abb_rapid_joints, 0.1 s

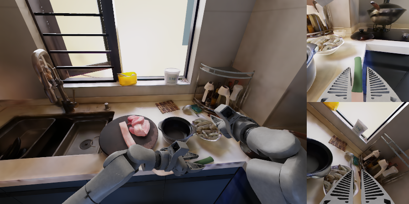R joints -69 -11 -3 -157 -70 -55 60, 516 -285 202, 91 -5 -42, 26 -72 64, 20. L joints 48 26 40 -124 -7 42 -32, 382 -200 26, 25 -85 -46, -96 -29 1, 44. Base. Camera 46 23 580, 84 -1 -54, 0 -100 1
T_ROB_R: MoveAbsJ [-68.9,-10.7,-3.2,-157.1,-70.0,-55.0,60.3], vmax, fine, tool0;
T_ROB_R: g_MoveTo 20.2;
T_ROB_L: MoveAbsJ [47.8,25.8,39.8,-123.9,-7.4,41.8,-31.8], vmax, fine, tool0;
T_ROB_L: g_MoveTo 44.2;
Set_base [0.0,0.0,0.0];

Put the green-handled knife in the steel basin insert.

T_ROB_R: MoveAbsJ [-68.9,-11.4,-3.4,-157.2,-69.4,-55.8,59.8], vmax, fine, tool0;
T_ROB_R: g_MoveTo 19.5;
T_ROB_L: MoveAbsJ [47.9,25.7,40.1,-122.8,-7.2,40.8,-31.7], vmax, fine, tool0;
T_ROB_L: g_MoveTo 44.4;
Set_base [0.0,-0.1,0.0];
